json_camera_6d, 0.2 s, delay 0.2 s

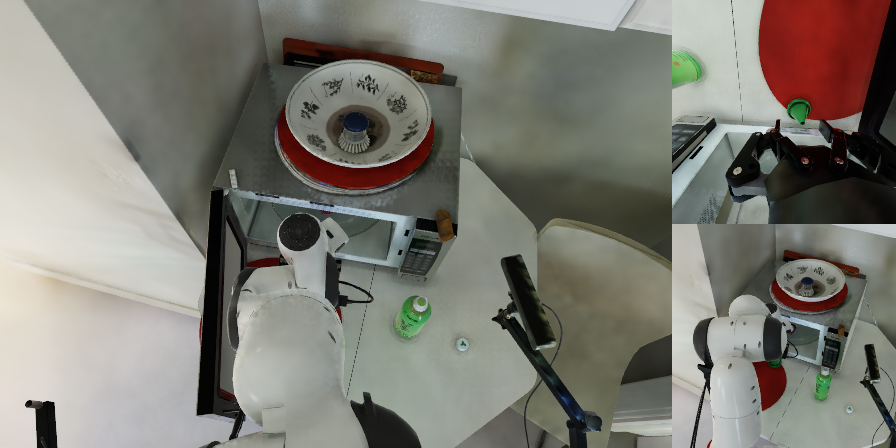R -57 117 965, 1 31 95, -100 -9 4, 66. Camera 1028, 0 -49 -87
{"arm": {"position": [-0.057, 0.117, 0.965], "rotation": [-0.098, 0.947, -0.306, -0.995, -0.092, 0.037], "gripper": 0.066}}

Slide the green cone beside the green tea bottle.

{"arm": {"position": [-0.070, 0.109, 0.994], "rotation": [-0.081, 0.958, -0.274, -0.997, -0.074, 0.036], "gripper": 0.067}}
